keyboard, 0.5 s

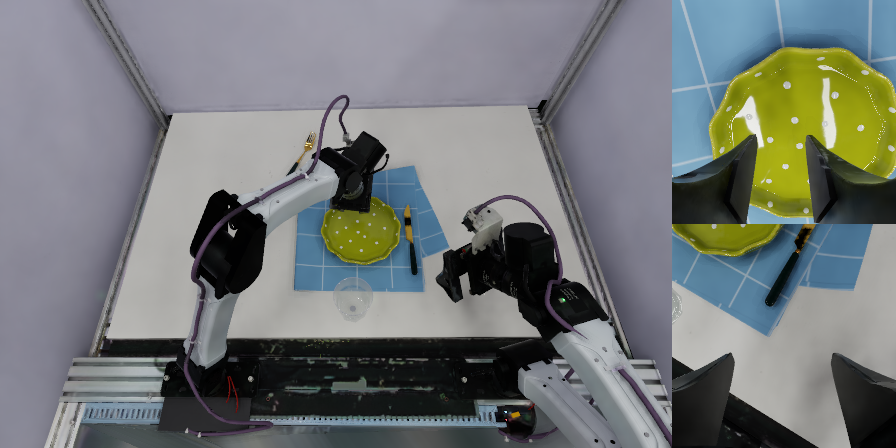R 222 730 307, -44 64 63, 87 12 48, 82. L 13 787 498, 9 89 45, 99 -2 -16, 39. Camera 860, -3 87 50, 100 3 0

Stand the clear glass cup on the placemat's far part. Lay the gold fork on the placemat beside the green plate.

R> a39 r2 s22 i5 q7 j4 z6 L> a46 f2 w38 i1 e3 j1
